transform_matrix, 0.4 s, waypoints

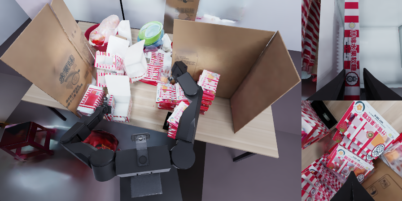R 598 -307 342, -6 12 -99, 88 47 0, 0. L 537 283 132, 51 -15 -85, -21 -98 4, 28. Camera -158 -43 1390, 50 -3 -86, -11 -99 -2
right matrix: -0.469 0.881 -0.058 0.598 0.874 0.473 0.116 -0.307 0.130 0.003 -0.992 0.342; gripper: 0.000
left matrix: 0.835 -0.214 0.507 0.537 -0.162 -0.976 -0.146 0.283 0.526 0.040 -0.850 0.132; gripper: 0.028

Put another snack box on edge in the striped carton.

right matrix: -0.465 0.883 -0.061 0.597 0.876 0.469 0.114 -0.310 0.129 -0.001 -0.992 0.340
left matrix: 0.838 -0.210 0.504 0.536 -0.161 -0.977 -0.141 0.283 0.521 0.037 -0.852 0.178; gripper: 0.027
